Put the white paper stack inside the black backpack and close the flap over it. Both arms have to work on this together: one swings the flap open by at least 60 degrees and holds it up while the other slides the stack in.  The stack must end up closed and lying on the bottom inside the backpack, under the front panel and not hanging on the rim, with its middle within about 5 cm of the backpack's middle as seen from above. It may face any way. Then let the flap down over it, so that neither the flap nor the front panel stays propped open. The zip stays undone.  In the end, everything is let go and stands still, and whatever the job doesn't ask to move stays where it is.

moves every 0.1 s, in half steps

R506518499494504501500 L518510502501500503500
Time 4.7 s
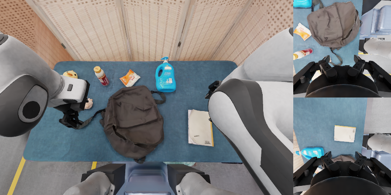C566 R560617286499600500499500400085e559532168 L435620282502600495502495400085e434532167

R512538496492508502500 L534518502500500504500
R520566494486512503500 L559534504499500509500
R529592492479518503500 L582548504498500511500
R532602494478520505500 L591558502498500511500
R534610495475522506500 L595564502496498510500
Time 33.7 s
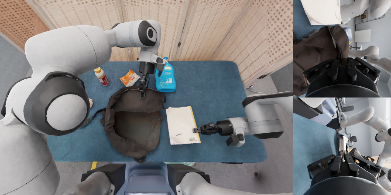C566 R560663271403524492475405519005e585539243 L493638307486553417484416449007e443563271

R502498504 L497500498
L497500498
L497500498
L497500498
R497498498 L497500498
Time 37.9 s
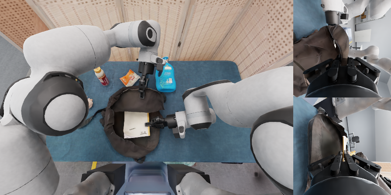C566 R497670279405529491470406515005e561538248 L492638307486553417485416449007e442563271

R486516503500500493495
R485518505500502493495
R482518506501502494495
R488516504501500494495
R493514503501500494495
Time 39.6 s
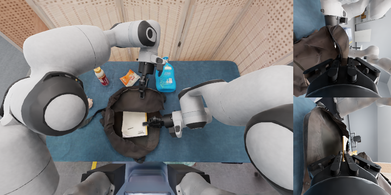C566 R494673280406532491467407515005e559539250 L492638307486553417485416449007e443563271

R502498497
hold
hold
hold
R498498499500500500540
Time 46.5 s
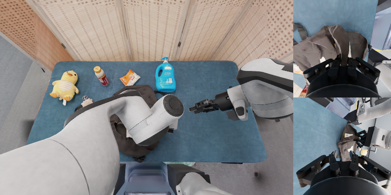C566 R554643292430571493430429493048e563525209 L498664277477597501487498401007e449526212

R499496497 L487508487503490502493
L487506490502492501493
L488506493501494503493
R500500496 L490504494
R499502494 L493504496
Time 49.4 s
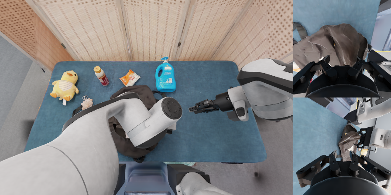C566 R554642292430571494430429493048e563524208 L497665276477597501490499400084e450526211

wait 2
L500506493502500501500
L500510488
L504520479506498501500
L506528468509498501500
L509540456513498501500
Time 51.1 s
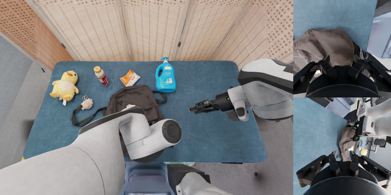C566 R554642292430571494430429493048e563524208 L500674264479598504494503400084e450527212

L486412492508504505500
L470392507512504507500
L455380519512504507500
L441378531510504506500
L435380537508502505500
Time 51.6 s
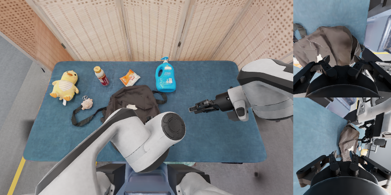C566 R554642292430571494430429493048e563524208 L496656267478597507492505400084e448527189

L442402530505500503500
L452424520
L474454505
L489476495
L497490489
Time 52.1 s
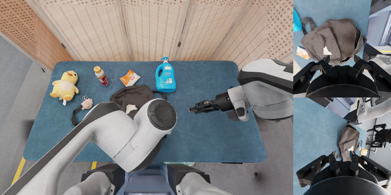C566 R554642292430571494430429493048e563524208 L488645273478597509492508401084e444528178

L501496487
L501496487
L502496489
L501494494
L500494500
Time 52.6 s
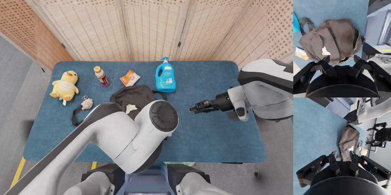C566 R554642292430571494430429493048e563524208 L489645271477597508491506401084e443528178

L499496502
hold
hold
hold
hold
hold
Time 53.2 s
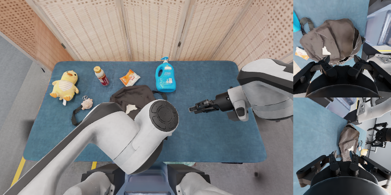C566 R554642292430571494430429493048e563524208 L489644271477597508492506401084e443529178

hold
hold
hold
hold
hold
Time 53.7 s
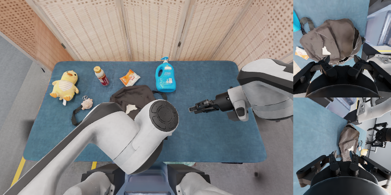C566 R554642292430571494430429493048e563524208 L489644271477597508492507401084e443529178

hold
hold
hold
hold
hold
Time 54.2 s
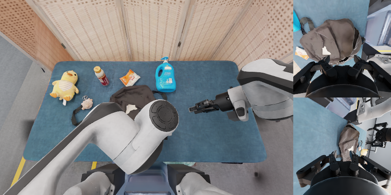C566 R554642292430571494430429493048e563524208 L489644271477597508492507401084e443529178

done
